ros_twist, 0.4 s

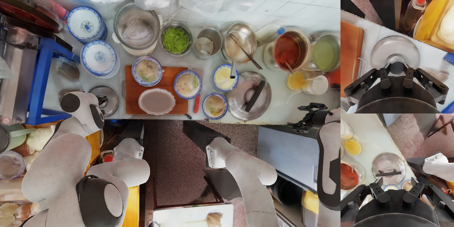R 255 -508 350, -1 0 -100, -82 57 1, 85. L 297 465 56, 0 0 -100, -34 94 0, 38. Camera 318 185 969, -9 -14 -99, 2 -99 14

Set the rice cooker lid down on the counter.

right_twist: {linear: {x: 0.000, y: 0.000, z: 0.000}, angular: {x: 0.00, y: 0.00, z: 0.00}}
right_gripper: {position: 0.085}
left_twist: {linear: {x: 0.001, y: 0.000, z: 0.004}, angular: {x: 0.00, y: 0.00, z: 0.00}}
left_gripper: {position: 0.068}
